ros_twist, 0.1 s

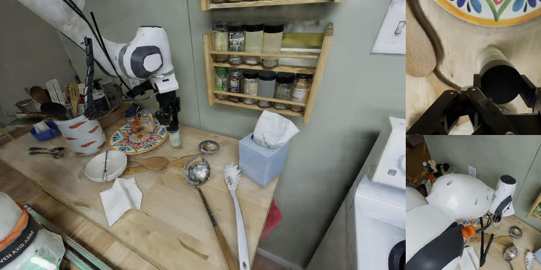R 530 -82 105, 1 -2 -100, 99 11 0, 49. Camera 32 -528 525, 68 43 -59, 48 -87 -8

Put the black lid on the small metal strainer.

twist: {linear: {x: 0.000, y: 0.000, z: 0.000}, angular: {x: -0.03, y: -0.01, z: 1.30}}
gripper: {position: 0.009}
